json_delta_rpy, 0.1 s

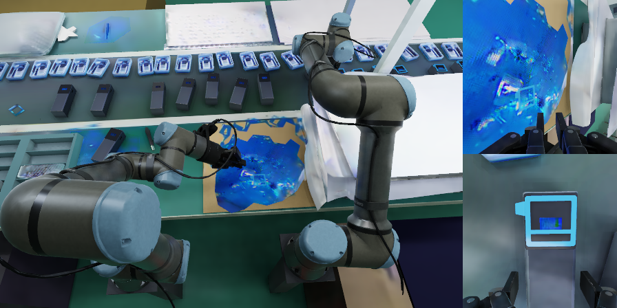R 782 -497 35, 0 0 -100, 23 -97 0, 74. L 305 -87 123, 0 -77 -64, 0 -64 77, 17. Camera -188 -28 1010, 52 -3 -86, -6 -100 0

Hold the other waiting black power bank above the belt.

{"right": {"position": {"x": 0.0, "y": 0.1, "z": -0.8}, "rotation": {"roll": -0.1, "pitch": 0.4, "yaw": -0.1}, "grip": 0.38}}
